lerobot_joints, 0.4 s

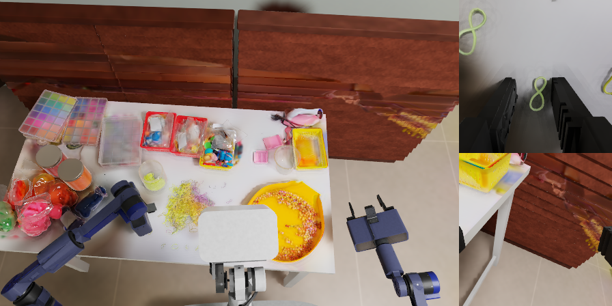R joints -84 67 106 -133 20 28 -11, 434 -425 99, 92 1 -38, 14 -94 31, 82. L joints 4 72 -33 -90 -43 99 15, 439 292 12, 0 1 -100, -93 -36 0, 21. Camera 79 13 1216, 44 -1 -90, -4 -100 0
{"right_j1.pos": -83.6, "right_j2.pos": 66.9, "right_j3.pos": 106.0, "right_j4.pos": -132.8, "right_j5.pos": 19.8, "right_j6.pos": 28.1, "right_j7.pos": -11.0, "right_grip.pos": 100, "left_j1.pos": 3.7, "left_j2.pos": 71.9, "left_j3.pos": -33.0, "left_j4.pos": -90.0, "left_j5.pos": -43.0, "left_j6.pos": 99.2, "left_j7.pos": 15.0, "left_grip.pos": 25}

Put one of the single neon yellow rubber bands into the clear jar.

{"right_j1.pos": -83.5, "right_j2.pos": 67.2, "right_j3.pos": 105.8, "right_j4.pos": -132.9, "right_j5.pos": 19.7, "right_j6.pos": 28.3, "right_j7.pos": -11.1, "right_grip.pos": 100, "left_j1.pos": 3.6, "left_j2.pos": 71.9, "left_j3.pos": -33.1, "left_j4.pos": -90.3, "left_j5.pos": -43.0, "left_j6.pos": 99.4, "left_j7.pos": 14.9, "left_grip.pos": 0}
